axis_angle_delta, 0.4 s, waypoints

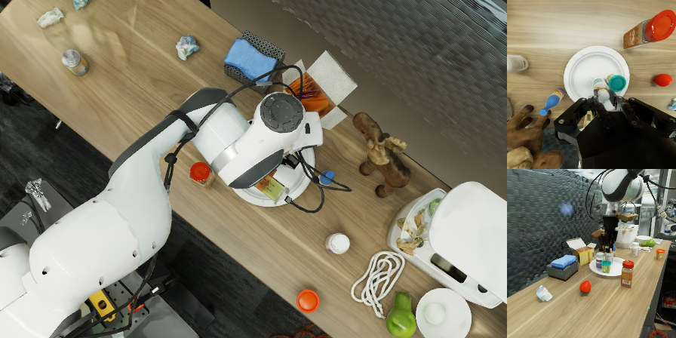R 631 -57 107, -1 2 -100, -15 99 2, 27. Camera 451 -186 1212, 11 11 -99, 72 -69 0

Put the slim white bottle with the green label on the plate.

position: -0.5 -0.4 0.1; rotation: -0.88 -0.33 -0.35 1.2; gripper: 0.0
